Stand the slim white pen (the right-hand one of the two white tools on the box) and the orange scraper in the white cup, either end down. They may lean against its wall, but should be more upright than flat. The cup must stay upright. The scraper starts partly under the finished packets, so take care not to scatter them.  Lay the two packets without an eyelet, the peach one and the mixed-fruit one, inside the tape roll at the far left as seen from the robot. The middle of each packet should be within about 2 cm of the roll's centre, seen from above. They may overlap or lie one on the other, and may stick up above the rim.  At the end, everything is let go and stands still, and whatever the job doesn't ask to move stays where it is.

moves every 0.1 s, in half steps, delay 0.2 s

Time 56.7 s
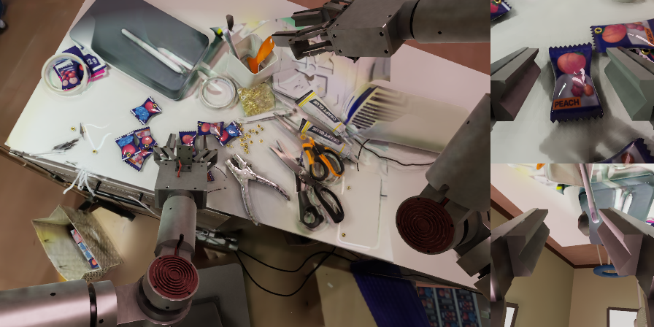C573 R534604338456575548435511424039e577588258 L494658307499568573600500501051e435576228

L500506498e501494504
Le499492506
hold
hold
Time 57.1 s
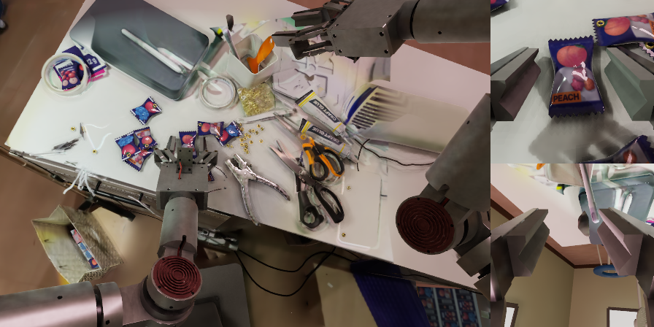C573 R534604338456575548435511424039e577588258 L494659306499568573600500502051e437576227

hold
L500502500
L500504500
hold
L500502500
L500504500
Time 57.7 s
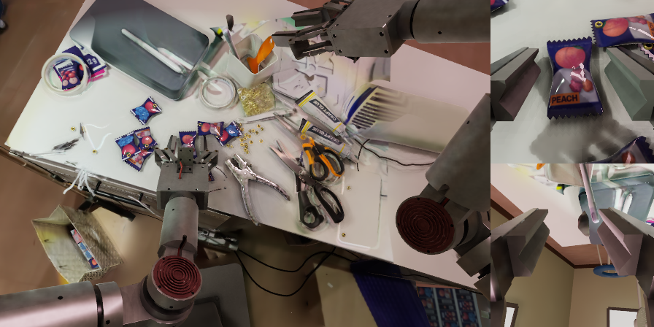C573 R534604338456575548435511424039e577588258 L494659306499568573600500501051e437576227

L500506500
L500500500
L500500500
hold
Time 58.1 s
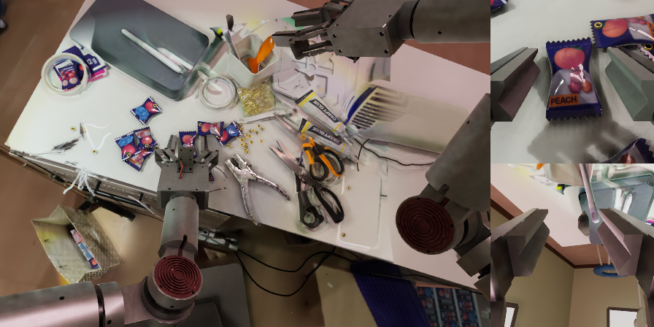C573 R534604338456575548435511424039e577588258 L494659307499568573600500501052e437576227

L500500498
L500498498
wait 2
L499496496500500500495
L499490492500500500495
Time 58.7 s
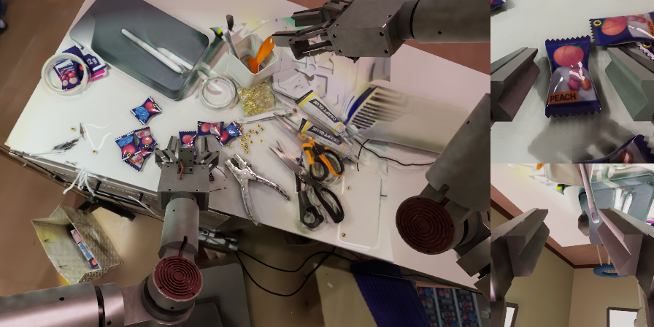C573 R534604338456575548435511424039e577588258 L494659306499568573600500501052e437576227

L501492496500500500495
L500496500500500500495
L500500500500500500495
L500500502500500500495
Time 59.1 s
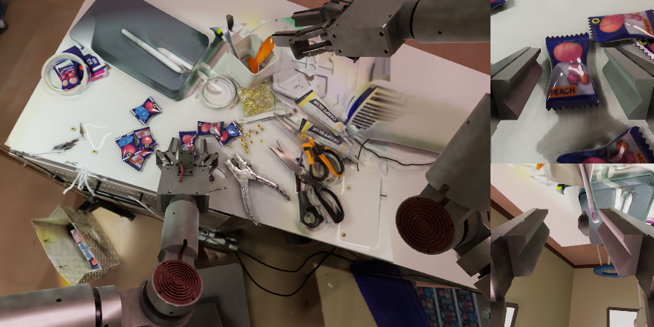C573 R534604338456575548435511424039e577588258 L494658305499568573600500501048e436575228

L500500500500500500495
L500500500500500500495
L500500500500500500495
L500500500500500500495
